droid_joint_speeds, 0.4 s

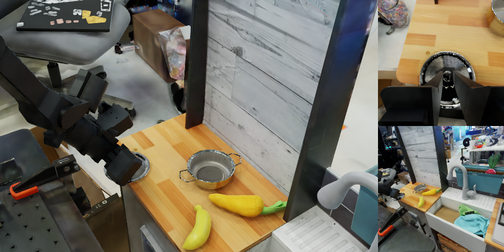R joints 32 154 91 6 14 20, 486 259 22, 57 8 -82, 14 -99 0, 14. Camera 255 -375 637, 41 67 -62, 85 -53 0

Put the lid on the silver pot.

[-0.04, -0.07, 0.00, -0.07, -0.02, -0.04, 0.93]
